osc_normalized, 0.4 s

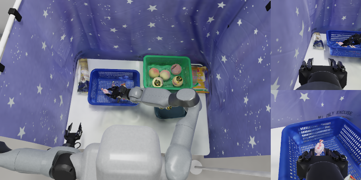R 491 172 67, 24 72 -65, 96 -29 3, 33. L 231 329 162, 86 4 -51, 7 -100 4, 55. Camera 29 -48 1416, 34 1 -94, 5 -100 1

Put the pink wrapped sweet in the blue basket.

[0.050, -0.010, -0.185, 0.000, 0.000, 0.000, 0.41, 0.000, 0.000, 0.000, 0.000, 0.000, 0.000, -0.25]
